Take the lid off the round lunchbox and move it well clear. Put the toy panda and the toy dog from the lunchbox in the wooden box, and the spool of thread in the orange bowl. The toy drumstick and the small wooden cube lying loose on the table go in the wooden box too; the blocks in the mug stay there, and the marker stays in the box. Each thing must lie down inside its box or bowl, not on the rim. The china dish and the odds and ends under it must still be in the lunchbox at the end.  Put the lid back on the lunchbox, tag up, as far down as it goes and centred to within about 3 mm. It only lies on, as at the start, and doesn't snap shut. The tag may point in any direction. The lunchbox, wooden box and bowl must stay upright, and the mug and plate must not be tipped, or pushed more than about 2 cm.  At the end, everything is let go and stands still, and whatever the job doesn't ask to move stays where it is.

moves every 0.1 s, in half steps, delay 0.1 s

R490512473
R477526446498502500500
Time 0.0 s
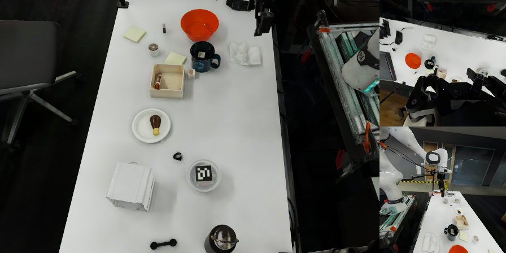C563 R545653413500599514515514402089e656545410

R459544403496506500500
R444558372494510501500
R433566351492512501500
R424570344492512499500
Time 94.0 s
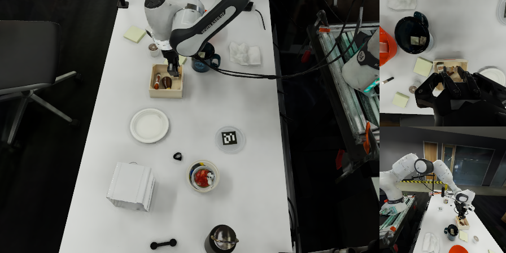C563 R485731429514599504495505400041e577600415

R480576476490496499490
R480556482490496503490
R481540486490498503490
R487528485490498503490
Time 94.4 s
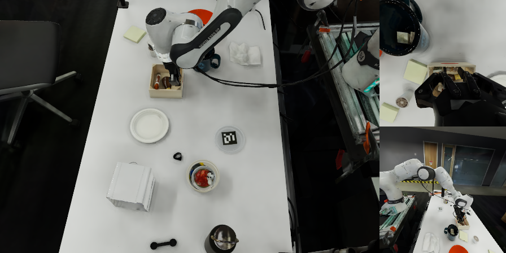C563 R486744427516599503496504400041e574610416

R489520485490498503490
R487508487490498503490
R487500487490498503490
R485492487490498503490
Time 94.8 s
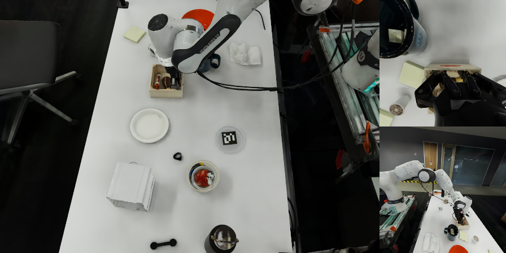C563 R487749427516599503496504400041e573614416

R485488487490498503490
R485488485490498503490
R485488487490498503490
R487488489492498503490
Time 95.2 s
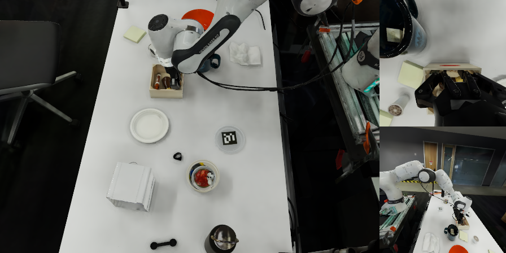C563 R487749427515599502496503400041e573614416

R491492493
R498494496
hold
hold
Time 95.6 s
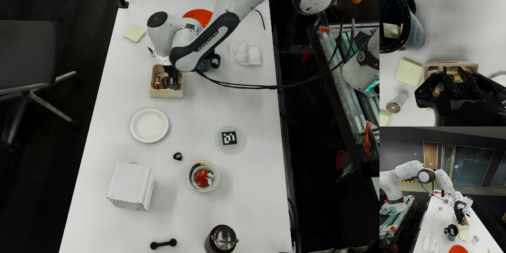C563 R485748426514599499497500400041e573614416

hold
hold
hold
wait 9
R500498500500500498514
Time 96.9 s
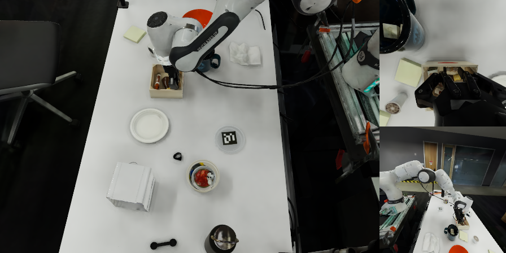C563 R485748426514599499497500400041e573614416

R500498500500500498510
R498498500500500500510
R496496500
R496498500
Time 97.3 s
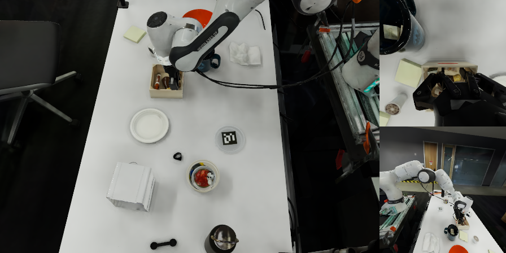C563 R486748426515599499497500400051e573614416

R498498500
R500478500
R502456500
R504430500
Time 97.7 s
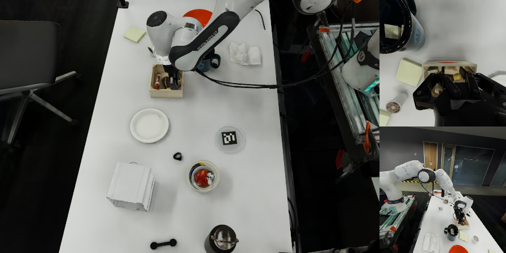C563 R485747426514599499497500400051e573613416

R510414501
R516388497
R521368492
R538384448498488498500
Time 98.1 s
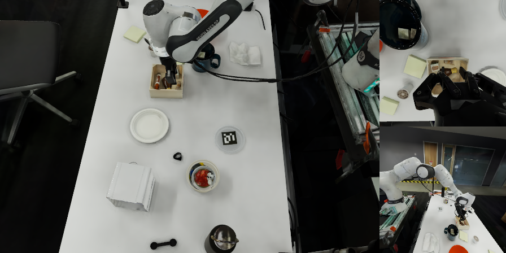C563 R483734426513599499497499400051e575605416

R552408403496474500500
R568450357496462500495
R578482334496454502495
R575502329498450504493
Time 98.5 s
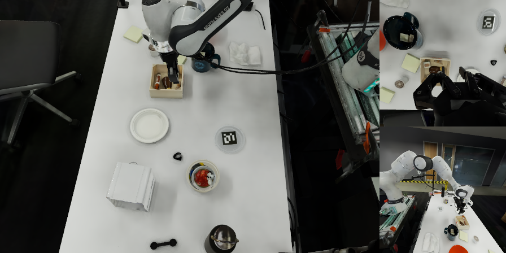C563 R487720411514599496508495400048e579592412

R572510335499450508500
R568510341497450508495
R565506346495450510500
R561504348495450510495
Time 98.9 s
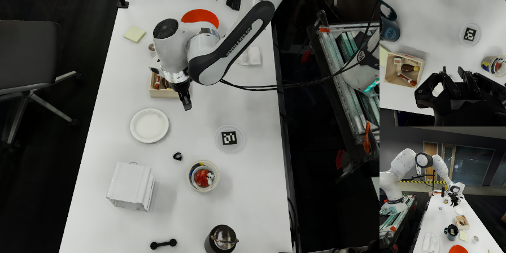C563 R498722379514599496534491406041e583586402

R557502348495450510500
R555502347495448510495
R552504345495448510500
R550504343495450510495
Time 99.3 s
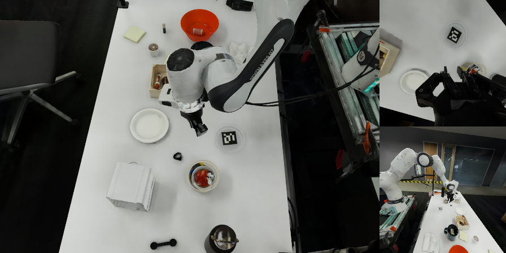C563 R505722357513599495553488416036e585585396

R548506343495450510500
R540522362495454510495
R531538379495460510500
R515566420495472510500
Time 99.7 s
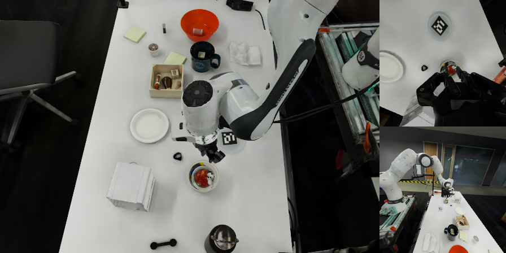C563 R516721330512599494573487433030e587586388

R500586452497484508500
R486574477499492506500
R479554490499494506500
R473532494499496508500
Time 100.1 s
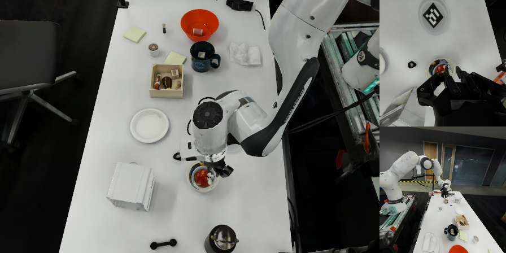C563 R519729325512599494577487437030e586589384

R475518494499496508500
R478512496501496508500
R480512498501496508500
R484514497501498506500
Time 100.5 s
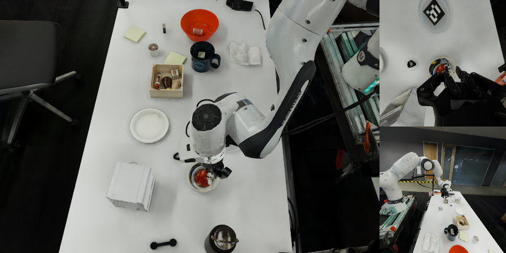C563 R518730325511599494578488438030e585591384

R490514499
R494510499
R498504498
hold
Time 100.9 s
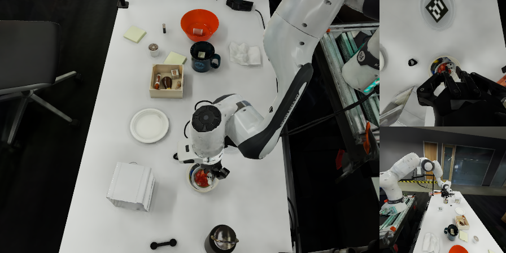C563 R516732325509599494578489439030e584593384

R500496498
R502496500
R502496502
R502498504
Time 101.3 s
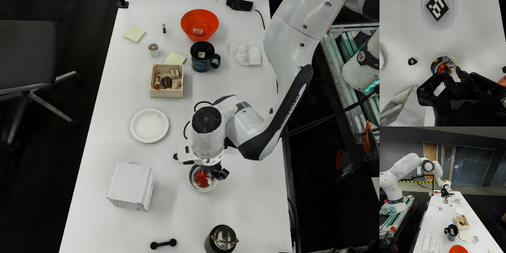C563 R516732324508599494579490439030e584593383

R502498504
R502498502
R504498502
R504498500
R504498502
R504498502
R504498502
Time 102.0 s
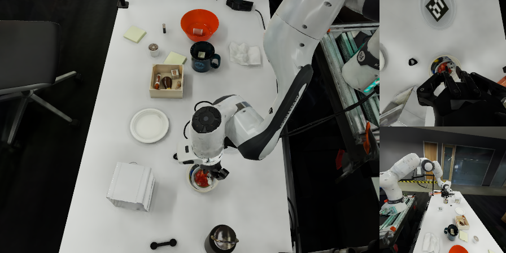C563 R516732324508599494578490439030e584593383

R504498502
R504498502
R504498502
R504500500500488498500
R504504500500476498500
R506510501500478498500
R506514499500482498500
R508520497498488498500
R508526497498492498500
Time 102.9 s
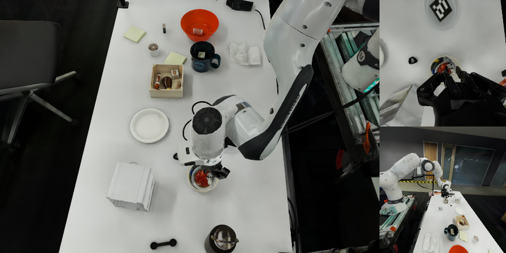C563 R516733325508600495582490444030e584593383

R506522497498492498500
R502518496498494498500
R497512494496494500500
R497510494496494500500
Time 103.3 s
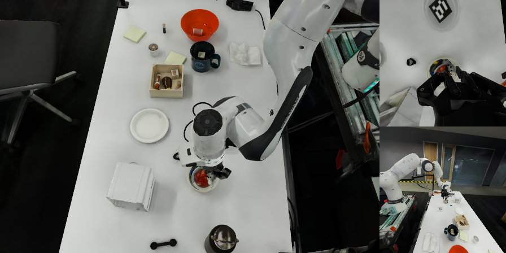C563 R517735325509599496583490445030e584594383

R495510492496494500500
R495510492496494500500
R495508492
R495508492
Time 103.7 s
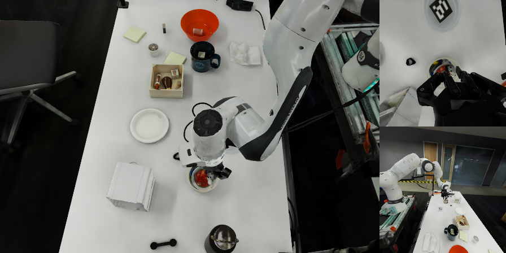C563 R518735325509599496584490446030e584594383

R493504495
R494502497
R496500498
hold
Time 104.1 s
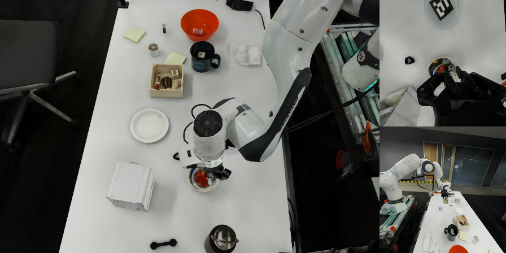C563 R517736324509599495584489447030e583595383

hold
hold
R500506500
R500512498
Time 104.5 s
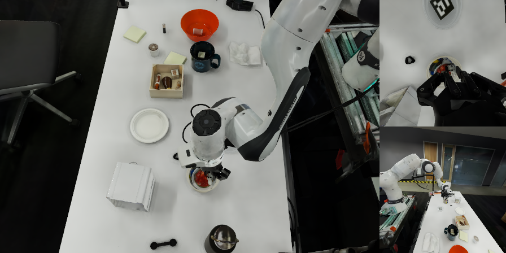C563 R517736324509599494584489447030e583596384

R500514498
R502516498
R502516500
R502510500
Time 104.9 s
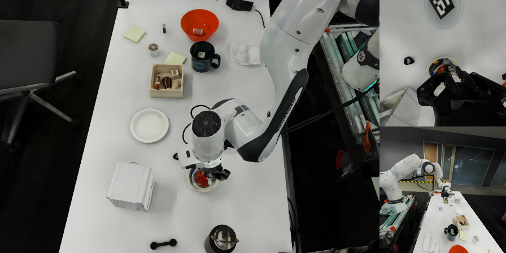C563 R517738324510599494584489447030e582597383

R502506500
hold
hold
hold
R502502500502500500470
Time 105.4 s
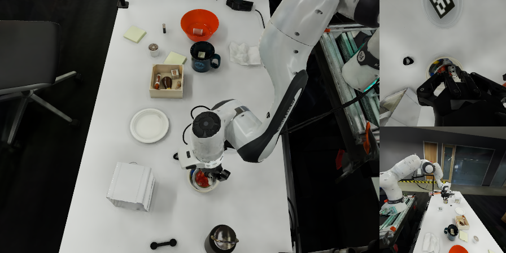C563 R517738324510599494584489447030e582597383

R502502500502500500470
R502502500502500500473
R500502500502500500477
R500502500502500500477
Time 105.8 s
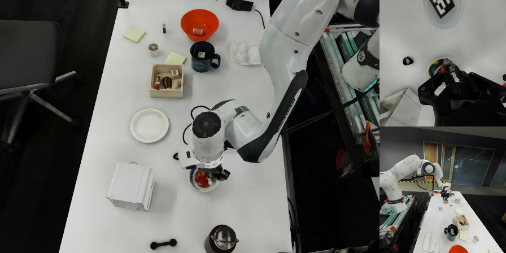C563 R517738324510599494584489447023e582597383

R500502500502500500477
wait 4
R500502504
R500500504
R500500504
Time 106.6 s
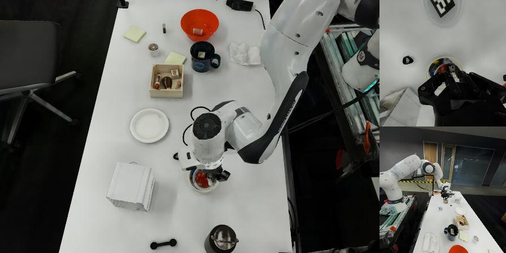C563 R517739324509599494584489447023e582598383

R500500504
R502500504
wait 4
R502482504
R503466506
R505448506
R505432508
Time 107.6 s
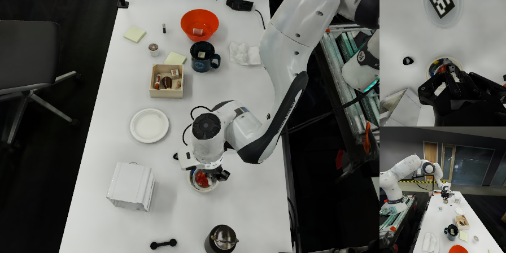C563 R517738324510599495584489447023e583597383

R505406506
R509388507
R496396551
R486410590496500500490
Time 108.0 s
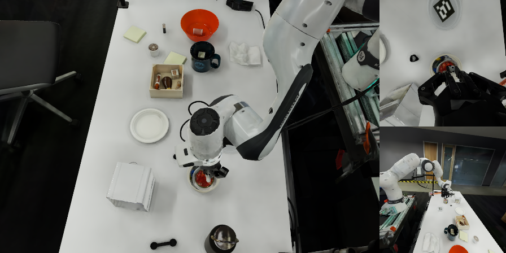C563 R515730325509600497584491447023e584593384

R474438633496500502490
R464462660
R459476668496496502490
R455482667496496504490
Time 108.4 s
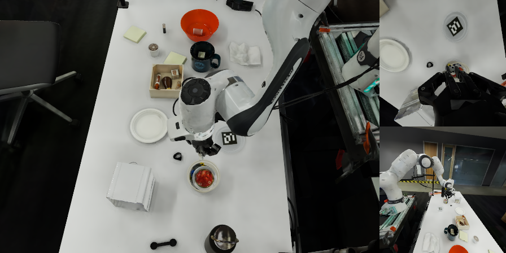C563 R508723344508600498583492445023e585586392

R452484659497494506490
R449482653497494506490
R447482649497492508490
R441480650497492508490
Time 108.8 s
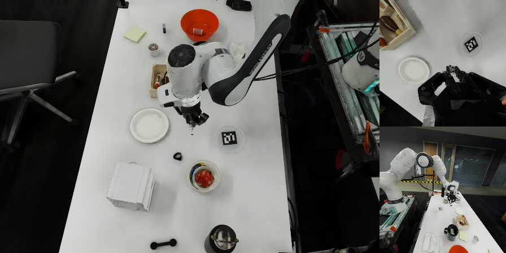C563 R500723371508600499583493444023e583586403

R435482650497492510490
R429484651497492510490
R427490649497492510490
R423496649497492508490
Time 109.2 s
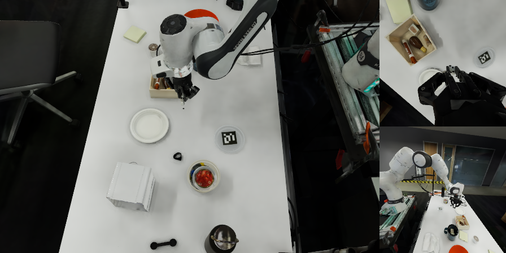C563 R490722400504600501583497445023e582587413

R428506637497494506490
R431514627499494506490
R444536587496494504490
R455558554496492504490
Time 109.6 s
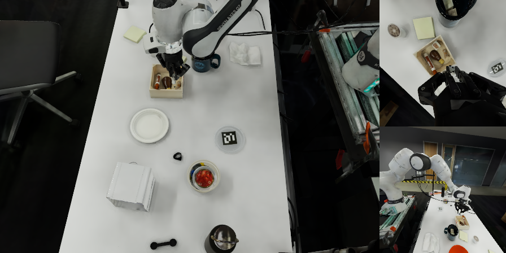C563 R482723422502600502583499444023e580593421

R468574521496492504490
R476584502496492504490
R477574494496494504490
R477560494497494506490
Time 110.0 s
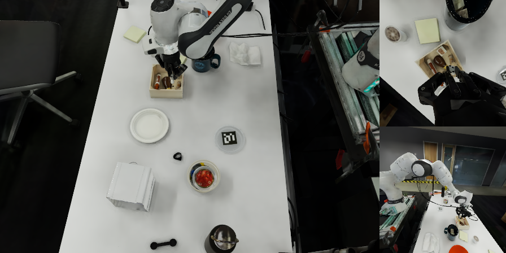C563 R482734425504600501583497445023e577601423

R476544496499494508490
R478534496499494508490
R480530496499494508490
R482528498499494508490
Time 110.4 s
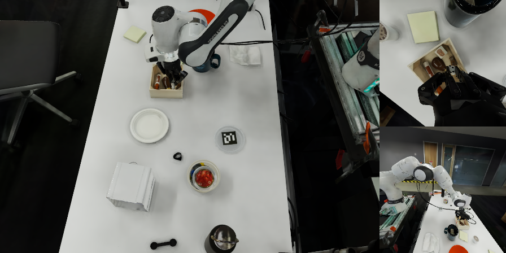C563 R482743424504600500583496445023e575607423

R482518498499494508490
R480508498499494508490
R478500498499494508490
R478494498499494508490
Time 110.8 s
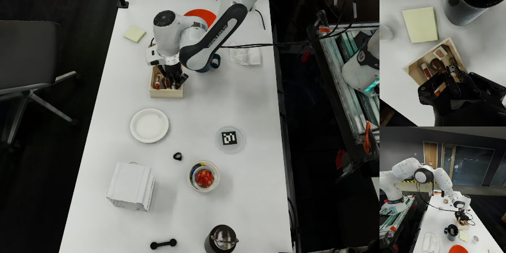C563 R483746424504600500583496445023e575610423

R478494498499494508490
R480494498499494508490
R484496497499494506490
R490498497500496504490
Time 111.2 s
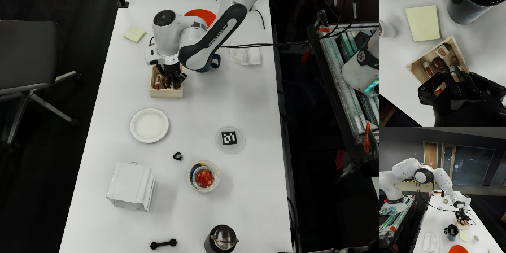C563 R481745424502600500584498446023e575610423

R496500496
hold
hold
hold
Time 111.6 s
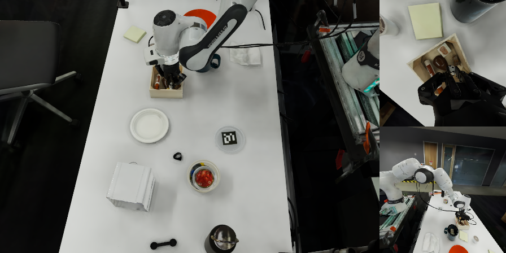C563 R480745424501600500585500447023e575610423

hold
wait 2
R500498502500500500514
R500498502500500500511
R500498502498500500511
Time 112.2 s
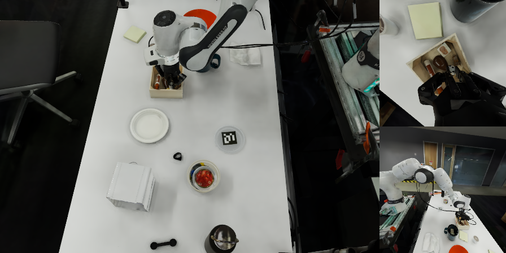C563 R480745424501600500585500447027e575610423

hold
hold
R500496502
R504476502
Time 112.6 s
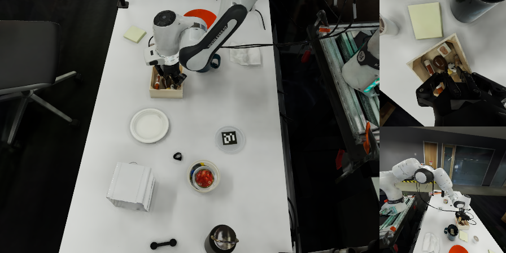C563 R480745424501600500585500447034e575610423

R506456499
R508432497
R513414493
R525390490
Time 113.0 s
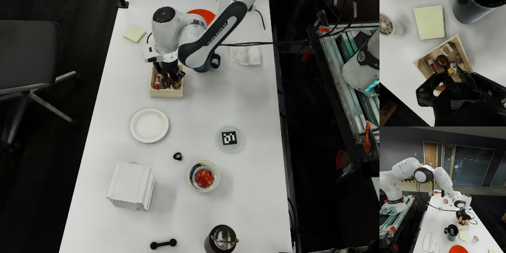C563 R477741425499600501585501447034e575608424

R535372485
R564384450497518492500
R591404416497534492500
R620440379497550492500
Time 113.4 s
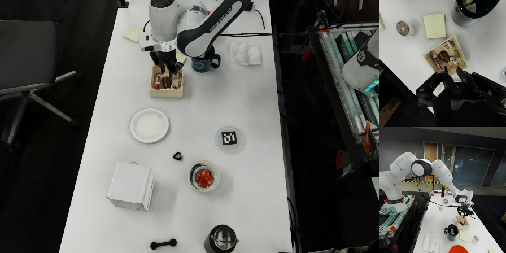C563 R477726423497600501584503445034e579597423

R636468355497560492500
R639486349499564494500
R640492357502566496500
R637490367502568498500
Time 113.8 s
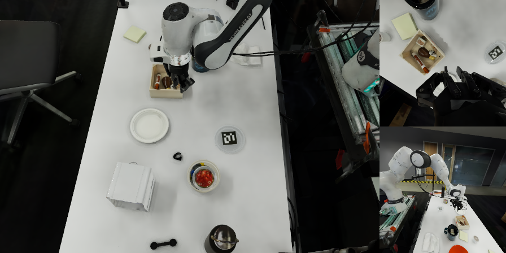C563 R491723401500600499567500426034e583586414

R633486374502570498500
R630484376502570498500
R628482378502570498500
R624482379502570500500
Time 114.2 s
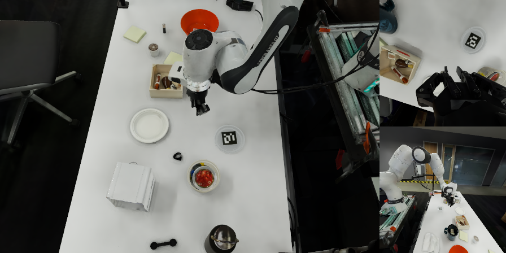C563 R508725377500600499538499408034e589578400

R624484379502570500500
R613490390502568500500
R604496402502564498500
R577518439502548500500
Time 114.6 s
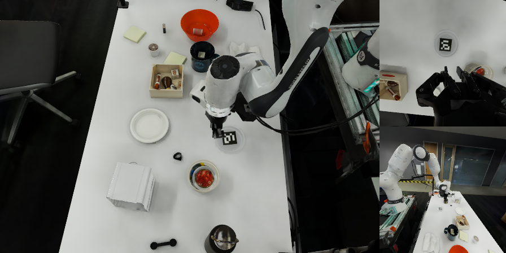C563 R523725356500600500509500400034e594575389

R554536471502532500500
R530532499500520500500
R517524513500514498500
R509512515500512498500
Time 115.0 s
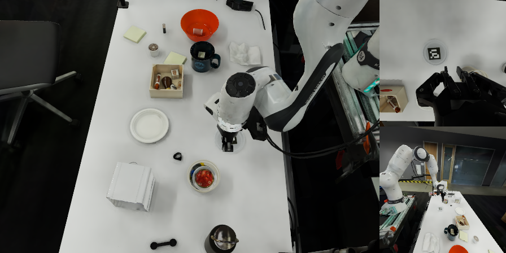C563 R529729351500600500500500400034e596575384

R507504509500510498500
R507500505500510498500
R508498503500510498500
R508498503500508500500
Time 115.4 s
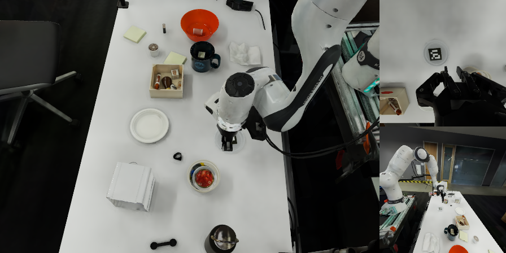C563 R529730352500600500498500400034e595576384

R508500503
R508498503
R506498501
R504496500
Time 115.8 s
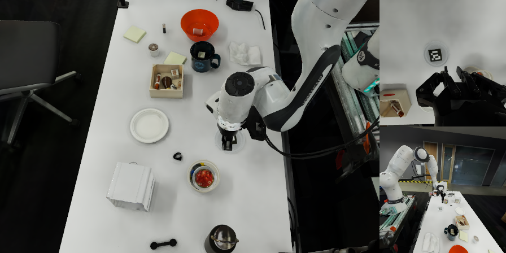C563 R529730352501600500495500400034e595576384

R502496500
R502494500
R502494502
R500494502
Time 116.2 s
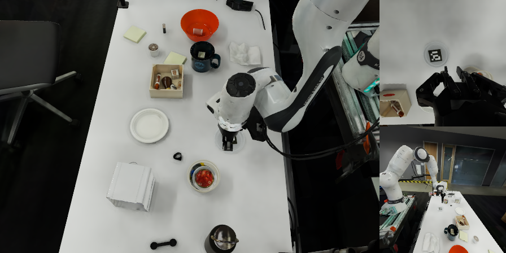C563 R530730352500600500495500400034e595576383

R500496502
hold
hold
hold
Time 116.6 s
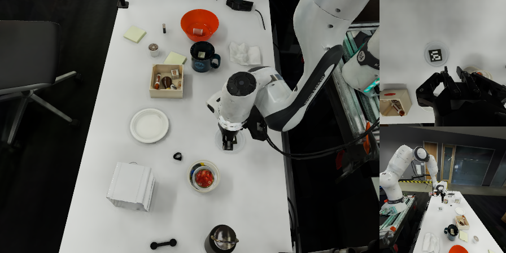C563 R530730352500600500495500400034e596575383

hold
R512528499
R524556498
R522558498
R524572496
R520574494
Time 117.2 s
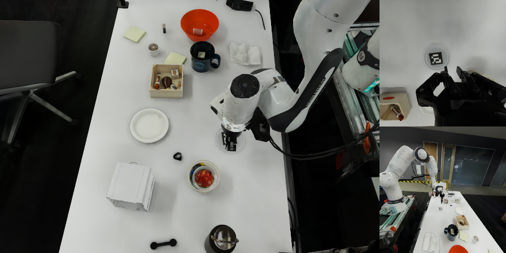C563 R533734353500600500495500400034e595577383

R515572493
R509566493
R503558494
R497544494
